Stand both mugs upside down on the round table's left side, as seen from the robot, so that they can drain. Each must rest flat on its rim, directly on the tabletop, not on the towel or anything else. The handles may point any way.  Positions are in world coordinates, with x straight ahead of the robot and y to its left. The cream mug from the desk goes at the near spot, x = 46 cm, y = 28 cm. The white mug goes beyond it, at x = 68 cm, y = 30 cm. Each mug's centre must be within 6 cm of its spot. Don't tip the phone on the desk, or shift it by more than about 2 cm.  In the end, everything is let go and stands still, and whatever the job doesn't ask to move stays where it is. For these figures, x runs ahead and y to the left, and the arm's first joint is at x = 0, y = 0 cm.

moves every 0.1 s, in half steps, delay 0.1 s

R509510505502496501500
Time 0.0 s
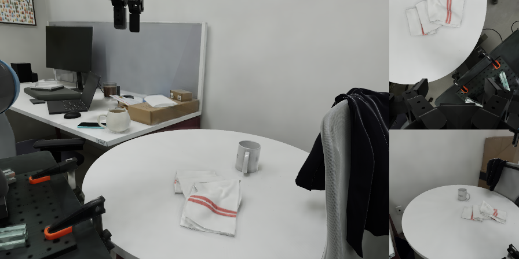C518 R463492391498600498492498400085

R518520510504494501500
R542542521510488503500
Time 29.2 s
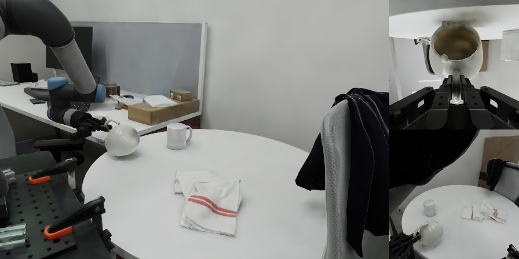C518 R419578484589503454546500589011

R461534517
R466536517
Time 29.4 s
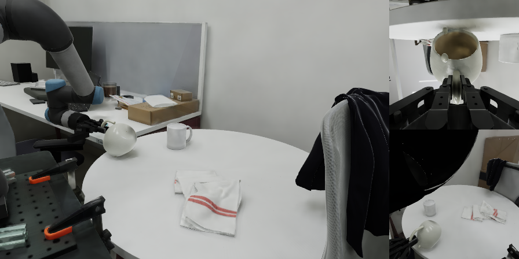C518 R416581485589503454546500589011

R469536513
R479528508
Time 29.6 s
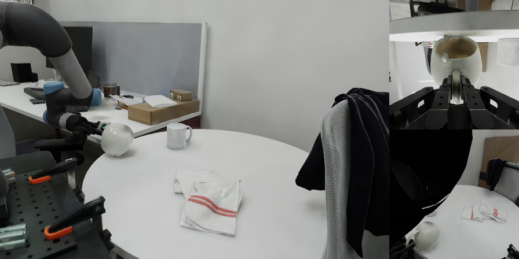C518 R413584487589503454546500589011

R484520505
R493510502
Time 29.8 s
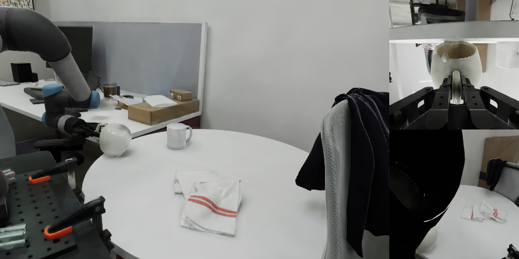C518 R412586487589503454546500589011

R496506501
hold
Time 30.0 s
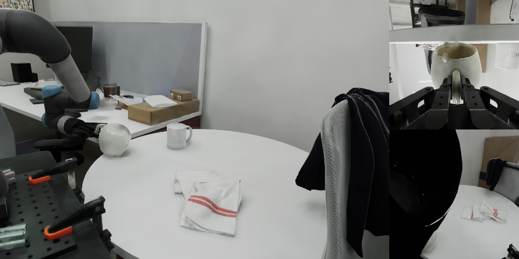C518 R411586488589503454546500589011

hold
R506500495
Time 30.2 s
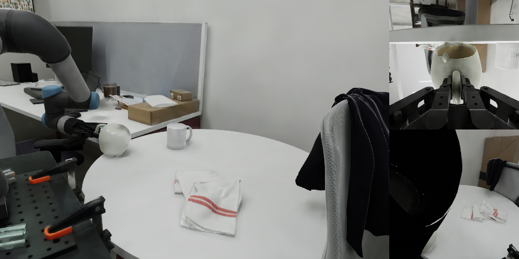C518 R411586488589503454546500589011

R513498491497500501490
R533496481
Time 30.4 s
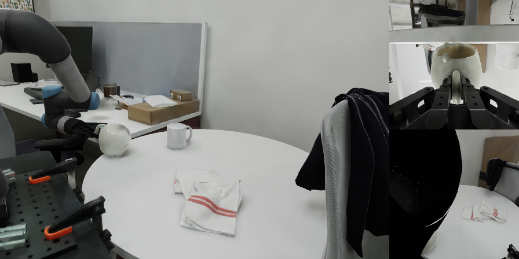C518 R412587487589503454546501589011

R550492474
R564490468
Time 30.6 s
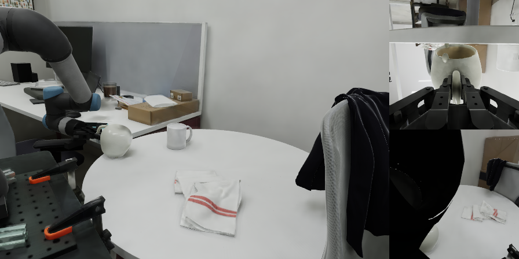C518 R416587484589503454546502589011

R569490467
R564496470
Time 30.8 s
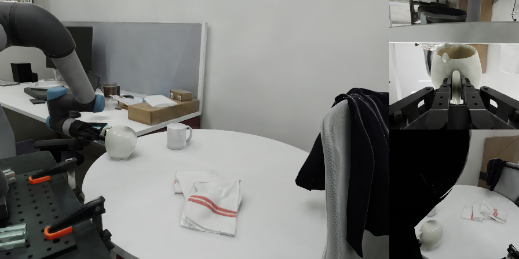C518 R422587481589503454546502589011

R561502471
R546512481
